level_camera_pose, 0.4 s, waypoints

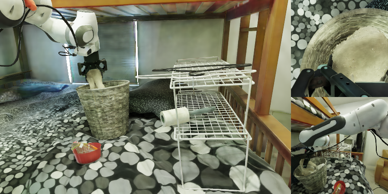R -279 225 1059, -7 93 35, 91 -9 42, 80. Camera 506, -1 30 95, 100 2 0
R430556515493593535591491542080

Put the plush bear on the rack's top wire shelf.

R425534509504590544574468560040
